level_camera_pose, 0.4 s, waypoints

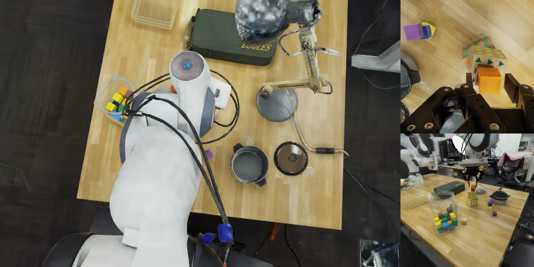R 3 940 267, 8 100 1, -47 2 88, 45. Camera 1109, 0 98 20, 100 0 0
R501735317508600501453502588045

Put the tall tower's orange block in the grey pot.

R501735318507600504451500587000
